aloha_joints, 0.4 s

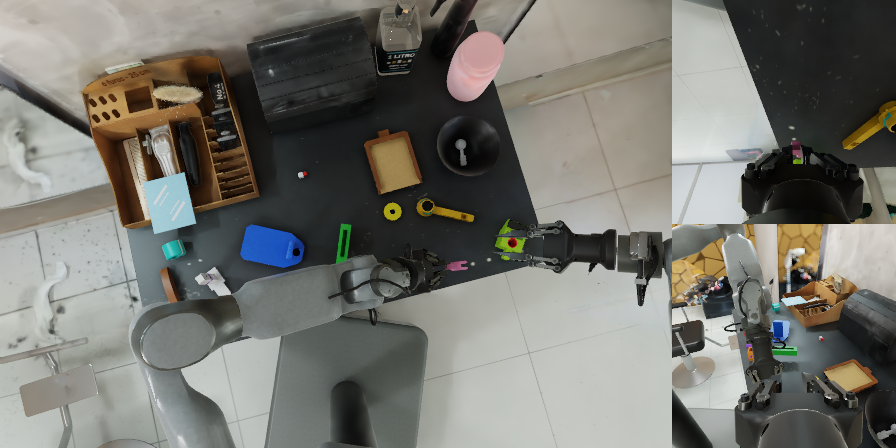R joints 61 35 -98 67 78 -1 -84, 533 -187 252, -3 84 -54, 100 5 2, 30. L joints 133 66 -86 -99 85 -17 -7, 489 -138 61, 20 -67 -71, 96 27 1, 13. Camera 421 114 1150, 12 1 -99, 14 -99 1
[2.327, 1.152, -1.507, -1.730, 1.483, -0.298, -0.120, 0.15, 1.061, 0.618, -1.712, 1.172, 1.359, -0.009, -1.472, 0.34]

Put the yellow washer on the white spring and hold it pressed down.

[2.154, 0.935, -1.455, -1.756, 1.616, -0.317, -0.412, 0.00, 1.048, 0.701, -1.748, 1.268, 1.303, -0.106, -1.260, 0.74]
